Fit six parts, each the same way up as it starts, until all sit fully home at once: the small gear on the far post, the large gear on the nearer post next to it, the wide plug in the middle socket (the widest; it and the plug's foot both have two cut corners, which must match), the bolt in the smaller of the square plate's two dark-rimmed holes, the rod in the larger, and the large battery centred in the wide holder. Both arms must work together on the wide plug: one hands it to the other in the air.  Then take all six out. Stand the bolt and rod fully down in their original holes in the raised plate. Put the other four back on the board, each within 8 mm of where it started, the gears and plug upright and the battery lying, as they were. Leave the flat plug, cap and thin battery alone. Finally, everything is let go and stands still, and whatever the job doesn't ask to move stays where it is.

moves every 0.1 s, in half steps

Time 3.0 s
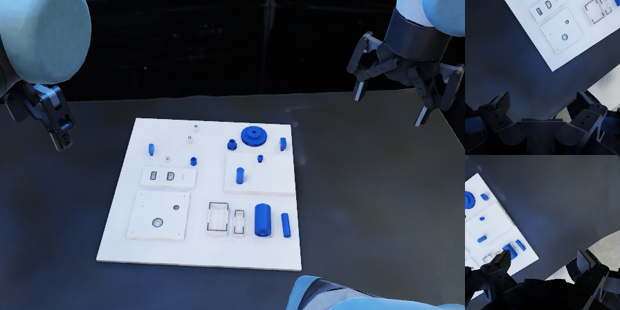C548 R562603367501600500581499442085 L438602352500600499581499441085

L512508511500504500500
L544528535500516500500
L593560566500534500500
L644596584500552500500
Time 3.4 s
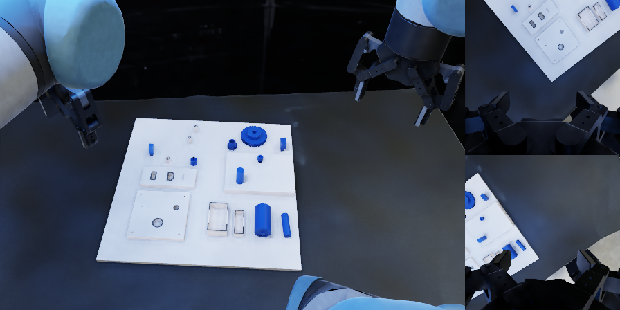C548 R562603367501600500581499442085 L449608361500600500572500431085

L687626583500564500500
L716648564500572502500
L728662532498576502500
L725668496498576502500
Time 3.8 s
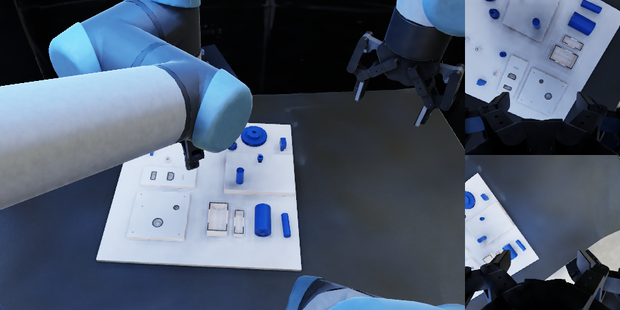C548 R562603367501600500581499442085 L489634371500600500534500406085

L704662468498570500500
L670644448500562500500
L625616446500548502500
L574574458500530502500
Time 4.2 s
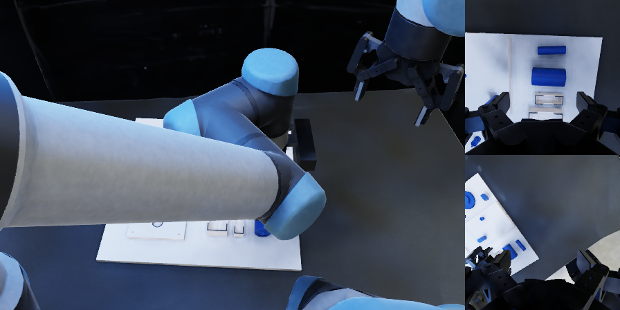C548 R562603367501600500581499442085 L519658364501600500498500400085

L529536477500514502500
L502514490
L495506495
L495506497
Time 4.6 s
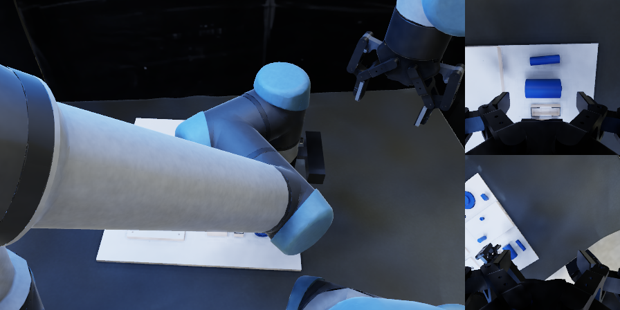C548 R562603367501600500581499442085 L521660362501600501494501400085

L495506497
L495504497
L496502497
hold
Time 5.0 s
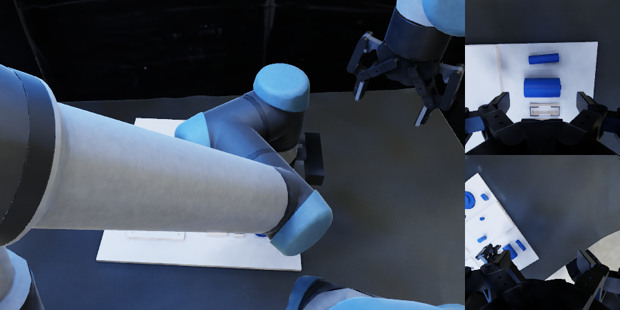C548 R562603367501600500581499442085 L521661362500600500494500400085

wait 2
L500516502
L499546504
L499558504
L498538502
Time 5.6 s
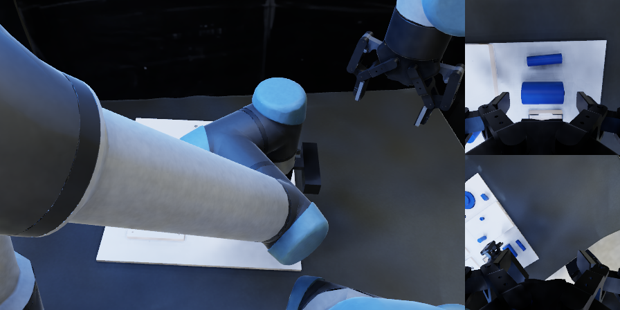C548 R562603367501600500581499442085 L521668362500600500494500400085

L500512502
hold
hold
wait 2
L500500500500498500460
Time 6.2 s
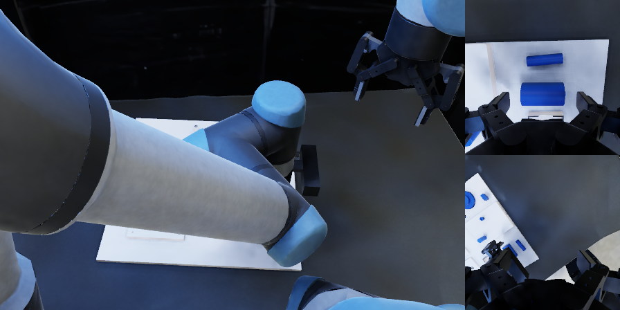C548 R562603367501600500581499442085 L521669362500600500494500400085

L502498500500498500460
L502498500500500500460
L502498500500500500460
L500500500500500500460
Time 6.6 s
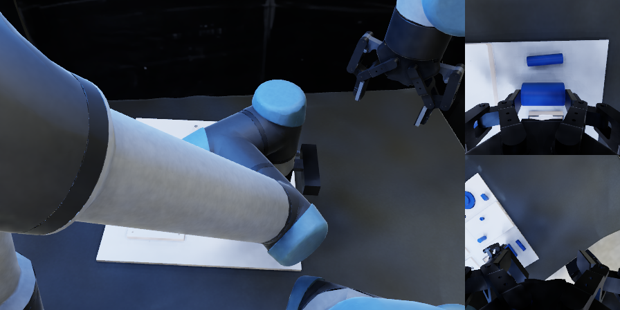C548 R562603367501600500581499442085 L521668362500600500494500400054

L500498500500500500460
L500496500500500500460
L500500500
L500500500
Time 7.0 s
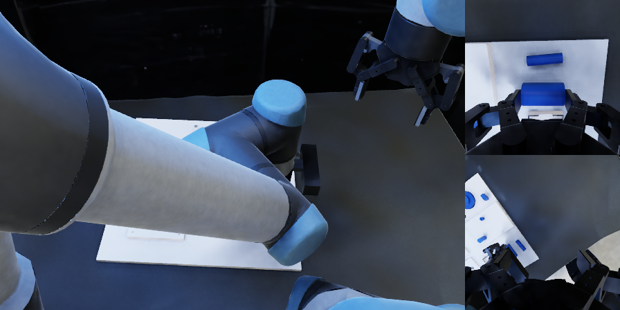C548 R562603367501600500581499442085 L521668362500600500494500400054

hold
L495506497
L496508497
L496506497
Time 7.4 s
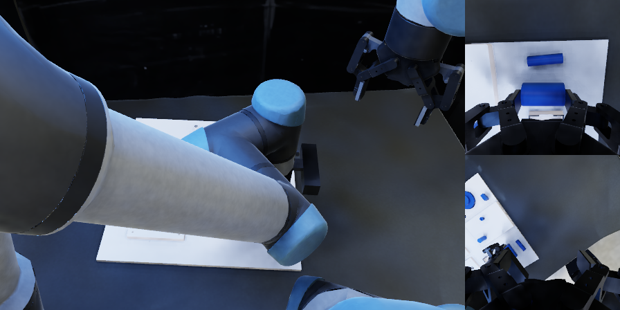C548 R562603367501600500581499442085 L521668363500600500494500400054

L495510497
L496510497
L496504497
L496508497
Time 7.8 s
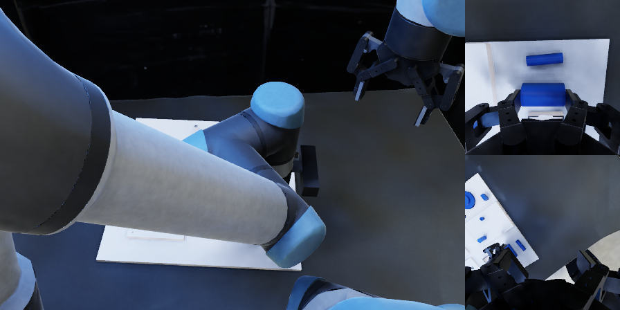C548 R562603367501600500581499442085 L520669362500600500494500400054

L498496500
L502488500
L504476501
L504482501
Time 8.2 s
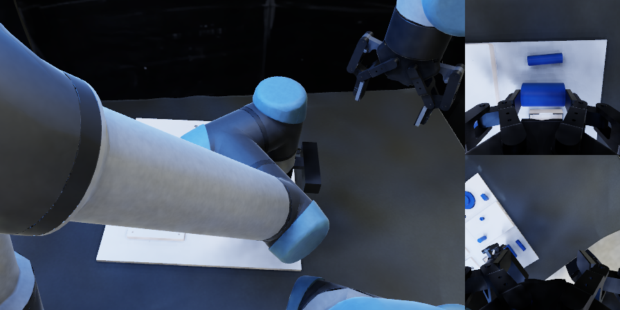C548 R562603367501600500581499442085 L521667363500600500494500400054

L502492500
L504496501
L502496500
L502496500
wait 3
L454486505
L367466512500498500490
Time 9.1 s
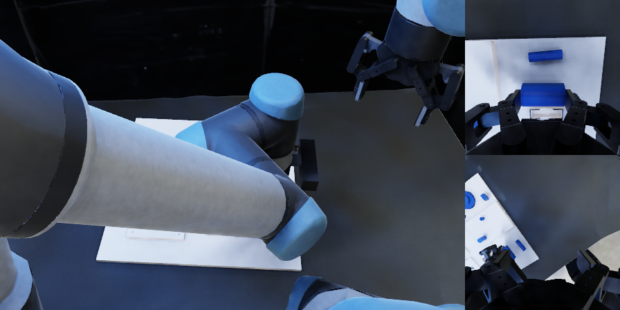C548 R562603367501600500581499442085 L516665363500600500494500400054

L333462509
L391476503
L466494497
hold
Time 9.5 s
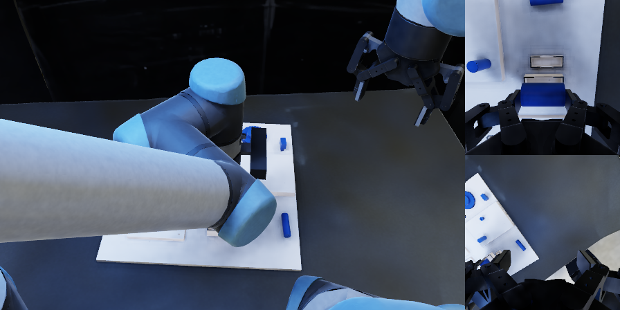C548 R562603367501600500581499442085 L499661364500600500495500400054

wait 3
L498514500
L498534500
L498542500
L498528500
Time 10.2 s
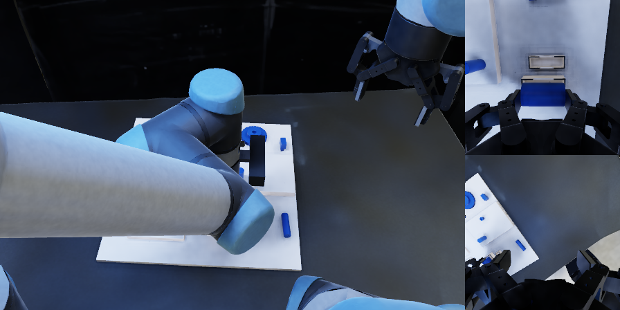C548 R562603367501600500581499442085 L498665364500600500495500400054

L498512500
L498504500
L500504500
hold
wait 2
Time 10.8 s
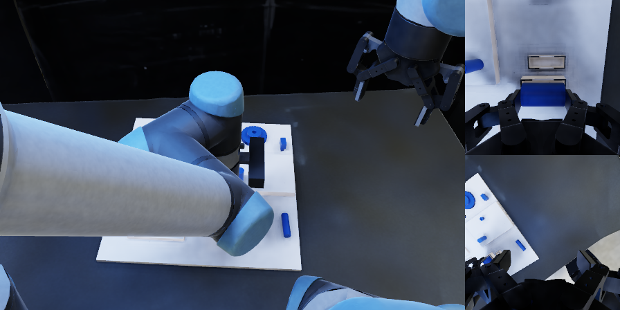C548 R562603367501600500581499442085 L498666364500600500495500400054

hold
L500502500
L500504500
L500504500
L500504500
L498504498
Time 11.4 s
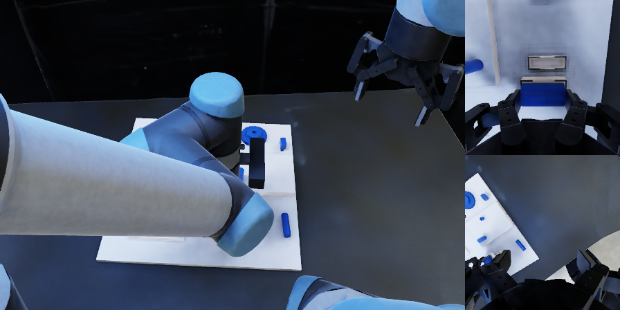C548 R562603367501600500581499442085 L498667364500600500495500400054

L498506498
L498504498
L500504500
L500506500
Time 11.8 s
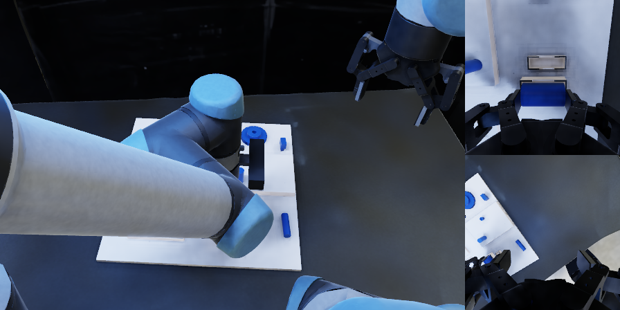C548 R562603367501600500581499442085 L498668364500600500495500400054

L500508500
L500508498
L498506498
L498504498500500500515
